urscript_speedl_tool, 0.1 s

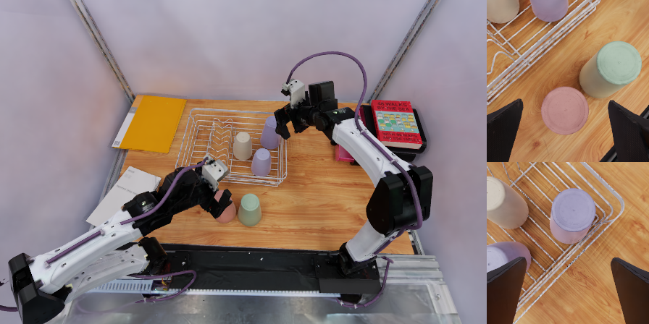R 146 648 550, -50 61 62, 77 -2 64, 85. L -79 681 306, 64 53 55, 65 0 -76, 85. Camera 862, -1 86 52, 100 1 0

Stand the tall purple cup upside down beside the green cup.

speedl(in_tool([0.031, 0.081, 0.105, 0.17, -0.03, -0.04]), a=5) # right
rq_move(0) # right
speedl(in_tool([0.007, -0.005, -0.003, 0.00, 0.00, 0.00]), a=5) # left
rq_move(0) # left
